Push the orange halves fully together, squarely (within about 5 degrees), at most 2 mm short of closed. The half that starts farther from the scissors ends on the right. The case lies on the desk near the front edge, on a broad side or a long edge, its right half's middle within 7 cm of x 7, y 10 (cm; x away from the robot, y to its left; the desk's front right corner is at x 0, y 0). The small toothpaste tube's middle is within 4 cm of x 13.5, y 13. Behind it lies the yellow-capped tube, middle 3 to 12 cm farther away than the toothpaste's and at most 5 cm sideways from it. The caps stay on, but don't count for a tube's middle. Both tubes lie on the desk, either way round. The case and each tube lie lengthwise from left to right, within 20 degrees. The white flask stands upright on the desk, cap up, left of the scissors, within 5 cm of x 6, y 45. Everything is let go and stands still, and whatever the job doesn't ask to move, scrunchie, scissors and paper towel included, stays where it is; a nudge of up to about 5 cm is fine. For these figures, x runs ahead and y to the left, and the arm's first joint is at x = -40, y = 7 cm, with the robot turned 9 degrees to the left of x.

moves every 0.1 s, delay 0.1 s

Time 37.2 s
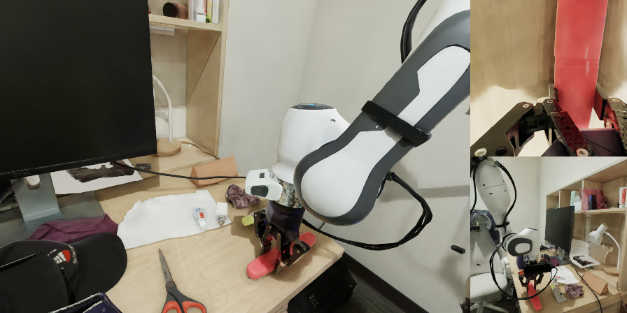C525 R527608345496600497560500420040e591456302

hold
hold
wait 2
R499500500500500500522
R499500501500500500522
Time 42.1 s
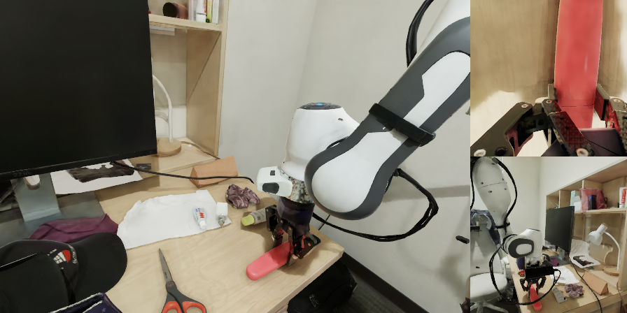C525 R536609352500600500558500419041e592456303

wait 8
R500489501502500498490
R500477501504499496490
R501464505511496486490
R500452509519494477490
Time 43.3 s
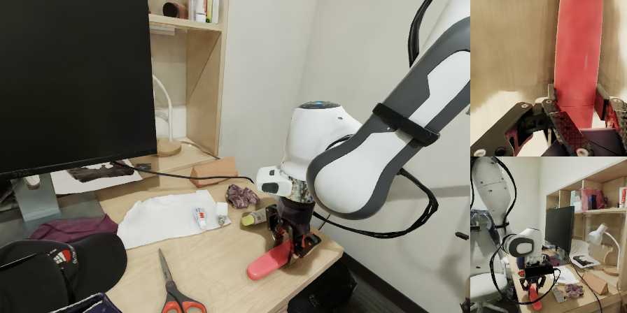C525 R536607352504600502559499419041e593455301

R497444512526492471490
R494442514529492468490
R493445516532491468490
R493449518533491468490
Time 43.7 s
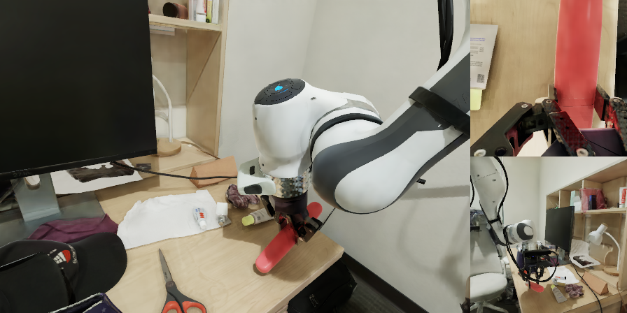C525 R538593354532591527566499425041e592452292

R493456519534491468490
R493463518534491468490
R491474518534491468490
R490482516535491469490
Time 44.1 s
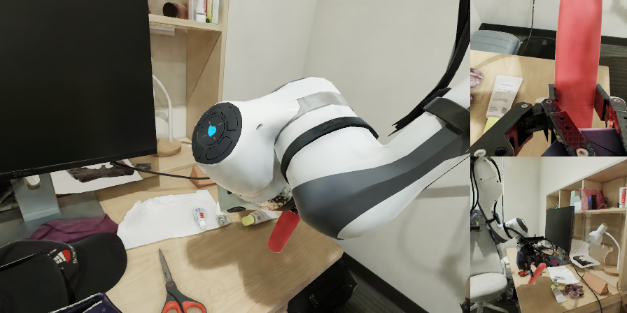C525 R539577359553560559574501432041e585454287

R489491515533492471490
R489498513532493473490
R490507511526494478490
R490514509522495482490
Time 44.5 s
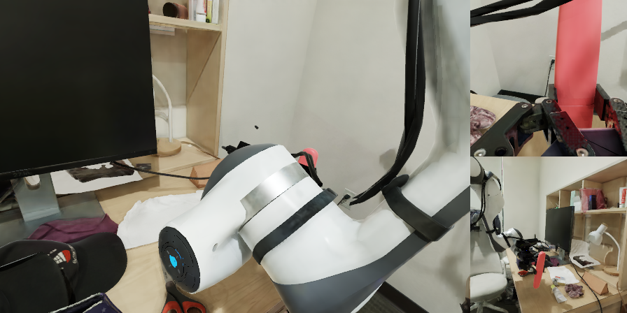C525 R539571362559520578580501440041e570464285

R491520506514497488490
R492523504508499493490
R493520502504501496490
R494516501502501498490
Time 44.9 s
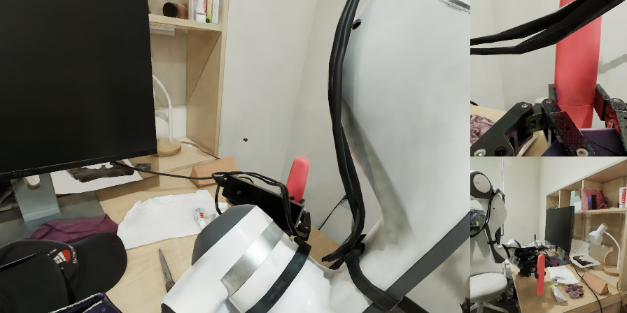C525 R538576364556502583583500444041e560474284

R494510500
R495506499
R496503499
R497502498
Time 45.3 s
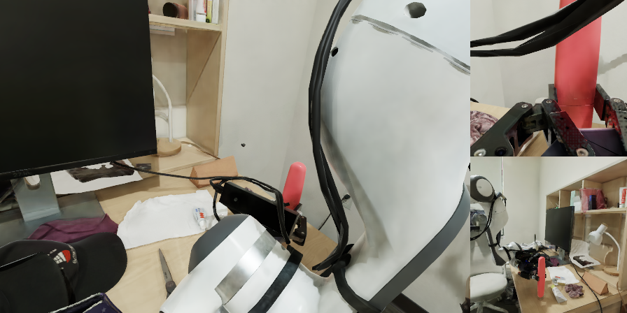C525 R537580365557501582582501443041e558478285

R497502498
R498503498
R499503498
R500502498
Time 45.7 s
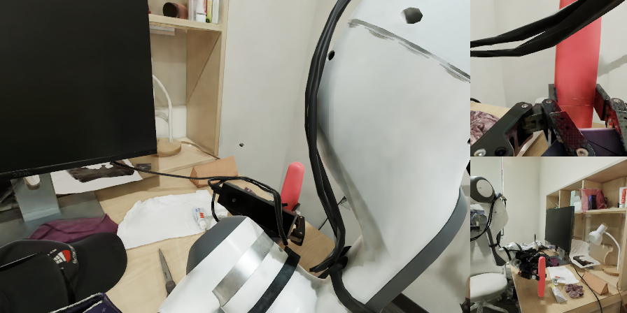C525 R536580365556500583583501444041e557479284

R501501498
R502500498
R502500498
R502499499
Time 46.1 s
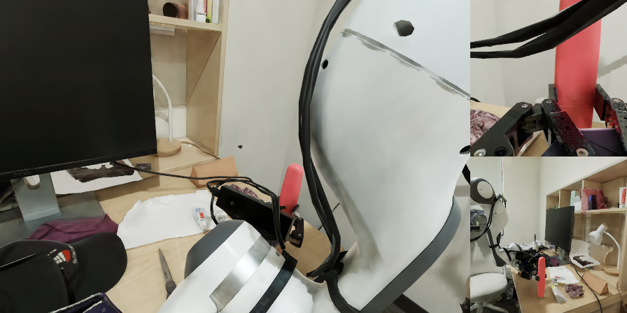C525 R536580365556499583583501444041e556480284

hold
hold
hold
R501504499
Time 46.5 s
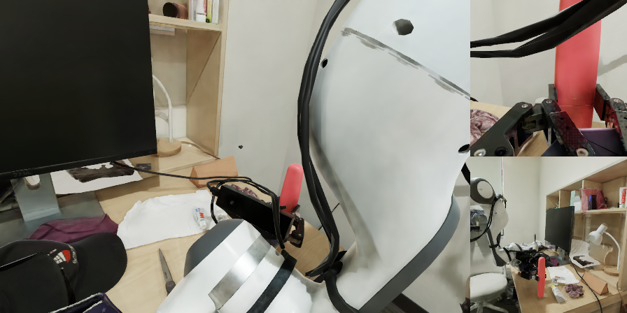C525 R536581364557500582582500443041e556480284

R501510499
R501517498500500503490
R501524498499500505490
R500531497500500510490
R500536497501499514490
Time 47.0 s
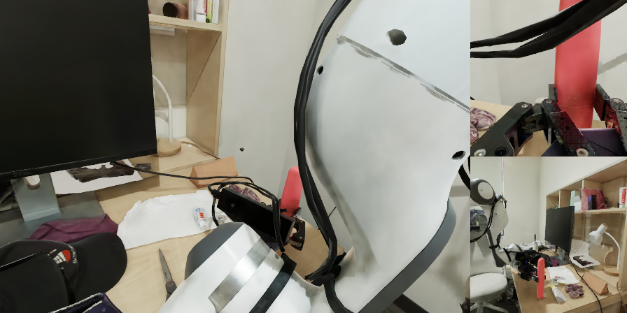C525 R537582364558500581581500442041e556481284

R499536497501499515490
R499535498501499514490
R498535498495498506490
R498535498490498499490
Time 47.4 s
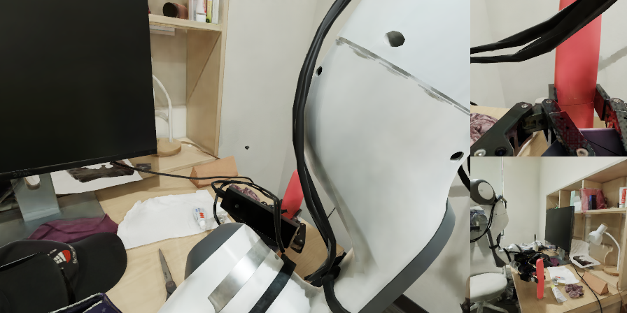C525 R538582364559500581581508441041e556481284

R497534499485497492490
R497534499481497486490
R498534498482497487490
R500533498484498489490
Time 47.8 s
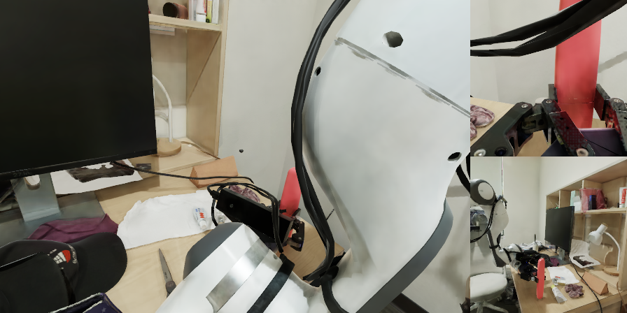C525 R537583364558500581581495442041e556481284

R501533498493498501490
R502532499500499511490
R502532499506499518490
R502531499509499524490
